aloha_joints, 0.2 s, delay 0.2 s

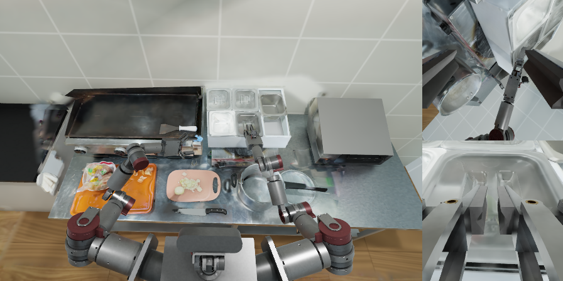R joints 140 -89 -89 -65 -12 46 17, 731 -222 285, 93 6 -35, 6 -100 -1, 11. L joints 33 81 -65 -89 -45 75 -113, 549 96 348, 43 -71 -56, 64 -20 74, 69. Camera -109 -4 1399, 55 1 -83, 3 -100 1
[0.583, 1.421, -1.130, -1.546, -0.784, 1.316, -1.969, 0.84, 2.442, -1.546, -1.557, -1.126, -0.211, 0.798, 0.300, 0.13]

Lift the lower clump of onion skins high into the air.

[0.583, 1.421, -1.130, -1.546, -0.784, 1.316, -1.969, 0.84, 2.446, -1.545, -1.555, -1.143, -0.204, 0.818, 0.292, 0.30]
